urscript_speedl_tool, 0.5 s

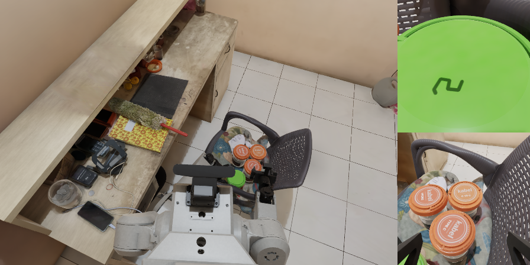R 373 1268 544, 14 46 88, 99 0 -16, 89. L 227 1448 548, 76 45 -47, -53 0 -85, 89. Camera 1206, 1 85 53, 100 -1 0

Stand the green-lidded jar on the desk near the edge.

speedl(in_tool([0.000, 0.000, 0.000, 0.00, 0.00, 0.00]), a=5) # right
rq_move(2) # right
speedl(in_tool([-0.002, -0.001, 0.008, 0.00, -0.01, 0.00]), a=5) # left
rq_move(3) # left
